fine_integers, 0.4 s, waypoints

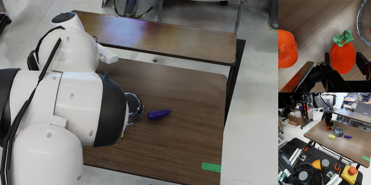R 631 142 28, -13 -20 -97, -52 -82 24, 50. Camera 87 -146 975, 54 13 -83, 24 -97 0
63069,14189,2760,27887,-8163,-988,5031

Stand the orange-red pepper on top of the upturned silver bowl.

65928,16841,10356,28535,-9093,-602,6773
